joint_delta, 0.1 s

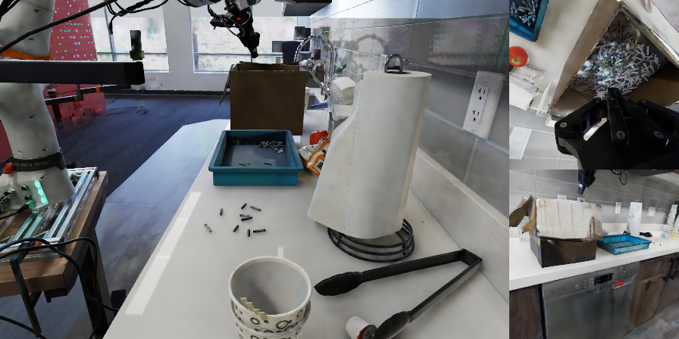R joints 10 18 14 -86 -5 129 8, 707 286 313, 37 16 -91, -29 95 5, 5. Camera 383 -968 380, 23 89 -39, 97 -25 0

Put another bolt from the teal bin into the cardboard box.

R519529498550488482543495
